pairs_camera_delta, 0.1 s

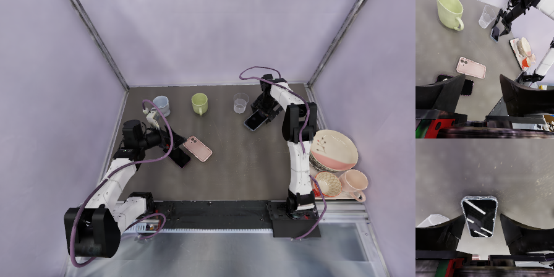R 298 -124 1016, 19 32 93, 67 65 -36, 87. L -129 -5 789, 72 -37 58, 66 14 -74, 87. Camera 857, -4 -48 -87

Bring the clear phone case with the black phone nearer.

R: position x=-25 y=+13 z=-11 rotation rx=-1.8 ry=-1.9 rz=+0.7 grip=+1 | L: position x=+0 y=+0 z=+0 grip=+1
